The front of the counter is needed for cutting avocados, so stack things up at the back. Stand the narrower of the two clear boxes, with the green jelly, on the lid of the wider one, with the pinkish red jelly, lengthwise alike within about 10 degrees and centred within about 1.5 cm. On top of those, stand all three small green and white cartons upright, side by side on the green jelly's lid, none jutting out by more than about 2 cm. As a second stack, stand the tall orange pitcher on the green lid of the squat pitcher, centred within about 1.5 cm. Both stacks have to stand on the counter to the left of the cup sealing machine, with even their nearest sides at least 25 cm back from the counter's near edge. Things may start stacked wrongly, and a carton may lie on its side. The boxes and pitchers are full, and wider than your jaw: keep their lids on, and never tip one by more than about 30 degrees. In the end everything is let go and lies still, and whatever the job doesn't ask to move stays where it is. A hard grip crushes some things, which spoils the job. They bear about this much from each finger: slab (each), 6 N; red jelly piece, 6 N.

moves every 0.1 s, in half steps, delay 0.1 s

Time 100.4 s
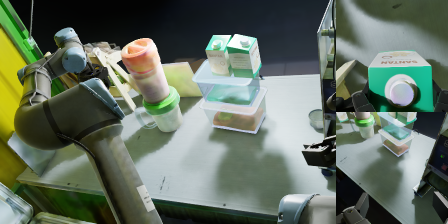C537 R537627367474561575595500532088 L377677519500600499440499420072

L575396489
L575396489
L577396488
L576396486
L576396486
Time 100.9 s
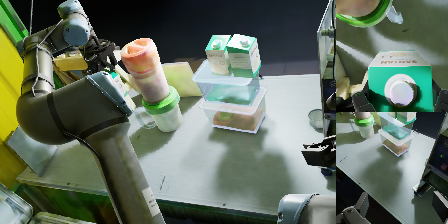C537 R537627367474561575595500532088 L395653516500600499440499420072

L548432491
L521466498
L500494500
L500494500
hold
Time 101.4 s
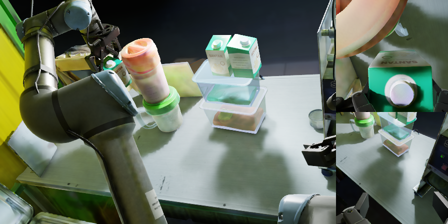C537 R537627367474561575595500532088 L400646516500600500440500420072

hold
hold
L497498497
L485504491
L469514482
L454524471
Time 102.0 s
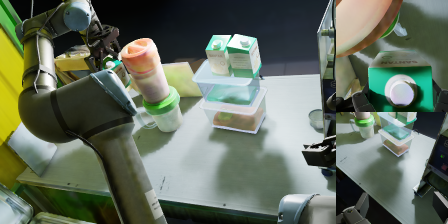C537 R537627367474561575595500532088 L397647514500600500440500420072

L444530458
L436538444
L432544428
L429552417
L433556404
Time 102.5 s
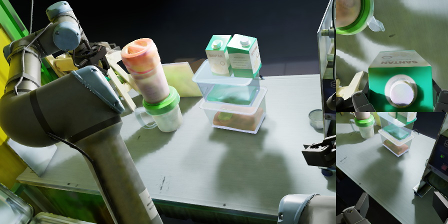C537 R537627367474561575595500532088 L383657501500600500440500420072

L440560395
L448564389
L458564386
L466562386
L476558389
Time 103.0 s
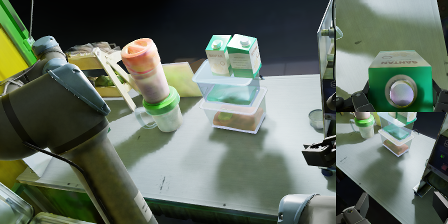C537 R537627367474561575595500532088 L372671476500600500440500420072

L483552401
L489544416
L496532437
L499520460
L500508483
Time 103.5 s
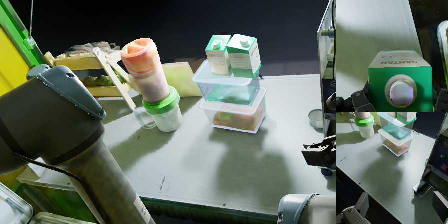C537 R537627367474561575595500532088 L369680458500600500440500420072

L498502496
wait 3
L514492507
L549468525500498500490
L604434548500496500490
L658398565500494500490
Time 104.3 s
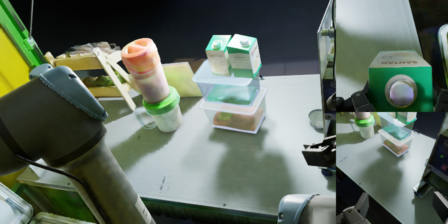C537 R537627367474561575595500532088 L377676461500600500441500419072

L705372563500494500490
L740354547500494500490
L759344520500494500490
L759344489500494500490
L742352464500494500490
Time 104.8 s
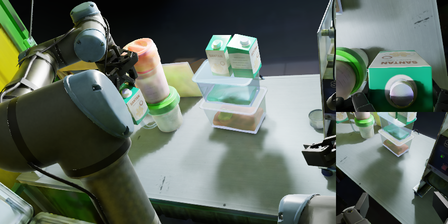C537 R537627367474561575595500532088 L430644470500600499445499417072

L708372448502494499490
L661400445
L599436457
L544470480
L510492494
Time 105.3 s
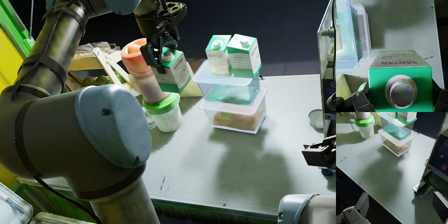C537 R537627367474561575595500532088 L462623460500600500447500415072

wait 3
L505500511
L512502540
L525506583
L537516617
L546526634
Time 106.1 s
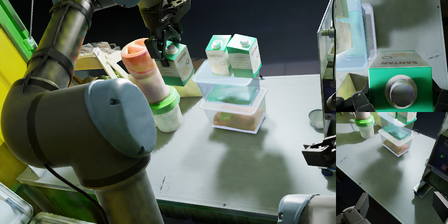C537 R537627367474561575595500532088 L467624475500600500447501415072

L552542637
L552552628
L549560610
L540554583
L527540550
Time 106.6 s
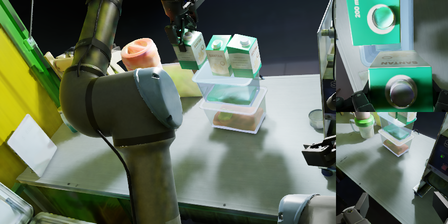C537 R537627367474561575595500532088 L478635500500600500447501415072

L511520521
L502506506
hold
hold
L500504500
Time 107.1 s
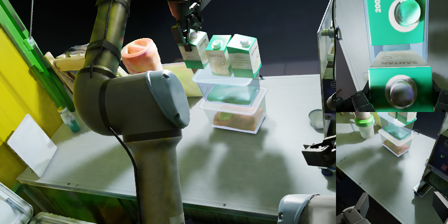C537 R537627367474561575595500532088 L479636502500600500447500415072

L500504500
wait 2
L504506498
L507510495
L509510494
L509504494
L505498496
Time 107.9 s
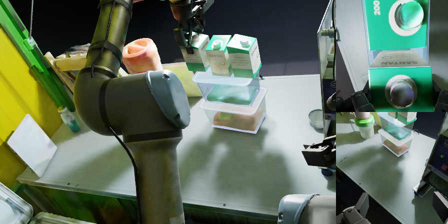C537 R537627367474561575595500532088 L480639501500600500447500415072

L505500496
L505500496
L505500496
L505500496
L503498497
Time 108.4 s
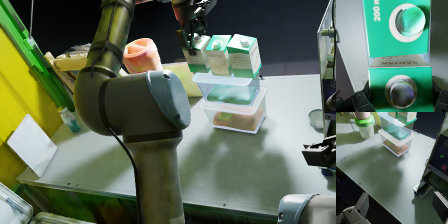C537 R537627367474561575595500532088 L481640501500600500447500415072

L505498496
L503498497
L503498497
L502498499
L502498499
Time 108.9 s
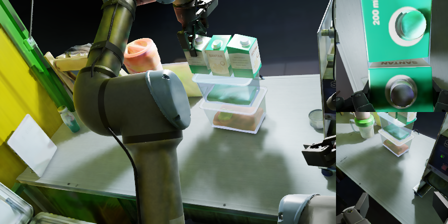C537 R537627367474561575595500532088 L482641500500600500447500415072

L502500499
hold
L501498497
L501498497
L501500497
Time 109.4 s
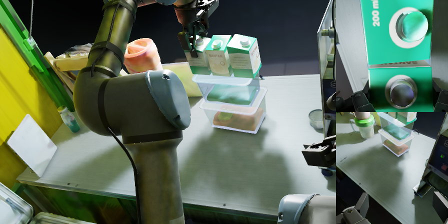C537 R537627367474561575595500532088 L482642500500600500447500415072

L502500499
hold
hold
hold
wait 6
L501498497500500500516
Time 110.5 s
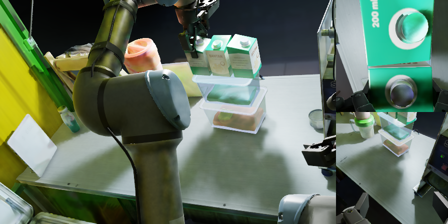C537 R537627367474561575595500532088 L482643500500600500447500415072

L501498497500500500516
L501498497500500500516
L501496497500500500513
hold
hold
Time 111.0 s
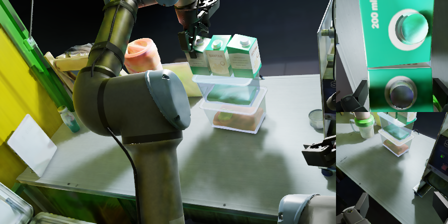C537 R537627367474561575595500532088 L482642500500600500447500415087

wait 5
L500480500
L500460500
L500430500
L499420498
L489420474
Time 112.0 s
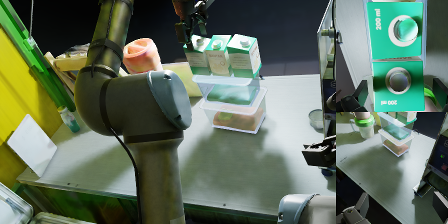C537 R537627367474561575595500532088 L482628499500600500447500415087

L481434449
L480464446
L484476461
L487492473
L486492471
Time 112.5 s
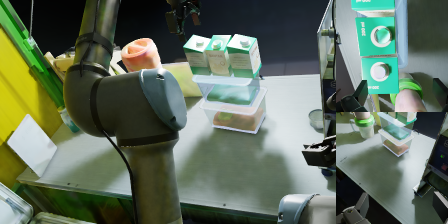C537 R537627367474561575595500532088 L479621489500600500447500415087

L489492472
L488494470
L489492472
L491496482
L492494481
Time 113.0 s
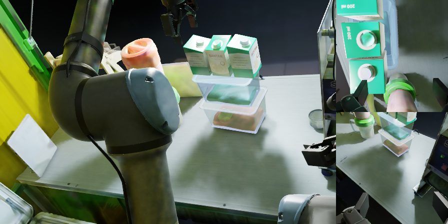C537 R537627367474561575595500532088 L477619483500600500447500415087

L491494478
L488492470
L487492473
L489494472
L489492472
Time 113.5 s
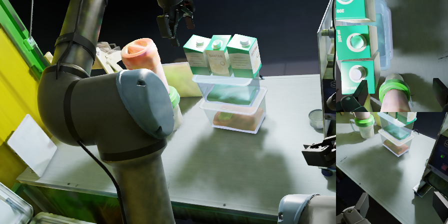C537 R537627367474561575595500532088 L475616477500600500447500415087

L489494474
L491496482
L493498483
L493496483
L492496481
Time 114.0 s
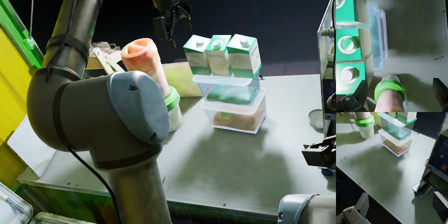C537 R537627367474561575595500532088 L473615473500600500447500415087

L491496484
L492498486
L493498488
L495500489
L496500491
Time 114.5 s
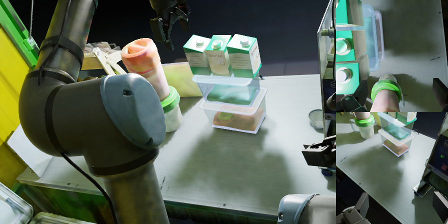C537 R537627367474561575595500532088 L472614469500600500447500415087

L496500491
L494498491
L495500493
L495500493
L498502494
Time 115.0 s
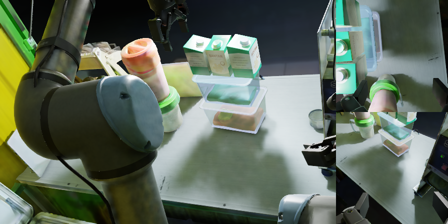C537 R537627367474561575595500532088 L471613467500600500447500415087

L496500495
L497502497
L496502495
L498502494
L496500495
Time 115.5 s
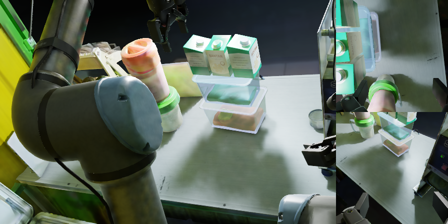C537 R537627367474561575595500532088 L471613466500600500447500415087

L497500497
L497502497
L498502494
L498502494
L496500495
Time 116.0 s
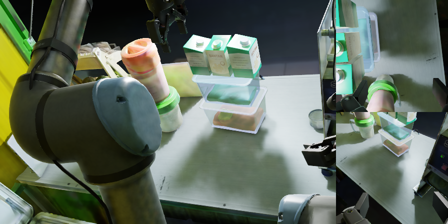C537 R537627367474561575595500532088 L470612465500600500447500415087

L497502497
hold
hold
hold
hold
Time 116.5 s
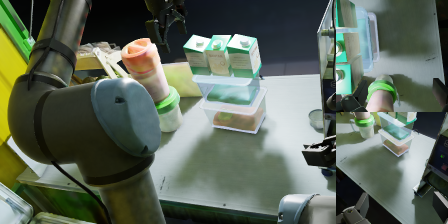C537 R537627367474561575595500532088 L470612464500600500447500415087

hold
hold
hold
hold
hold
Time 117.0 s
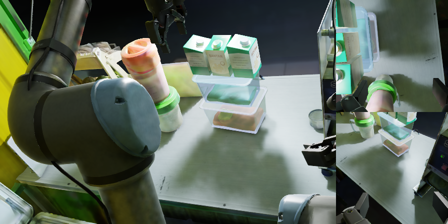C537 R537627367474561575595500532088 L470612464500600500447500415087

hold
hold
hold
hold
hold
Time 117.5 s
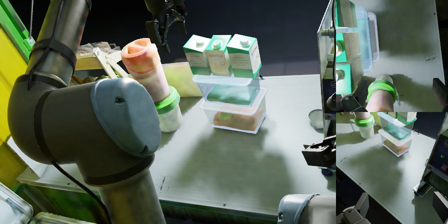C537 R537627367474561575595500532088 L470612464500600500447500415087

done
